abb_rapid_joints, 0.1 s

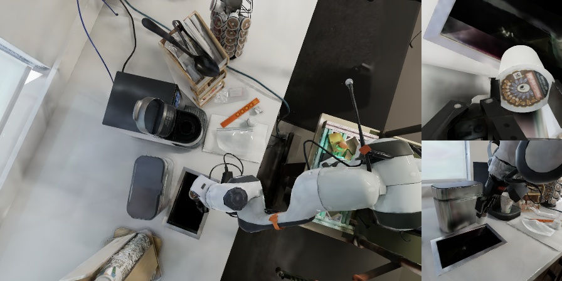R joints 22 13 4 -123 -3 162 2, 601 293 132, 38 19 -91, -44 90 0, 44. Camera 579 167 1163, 3 -10 -99, -95 -32 0
MoveAbsJ [21.7,13.0,4.1,-123.3,-3.2,161.7,1.6], vmax, fine, tool0;
g_MoveTo 43.8;

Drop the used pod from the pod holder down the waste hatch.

MoveAbsJ [21.8,12.3,3.7,-123.3,-3.9,161.8,2.8], vmax, fine, tool0;
g_MoveTo 19.6;
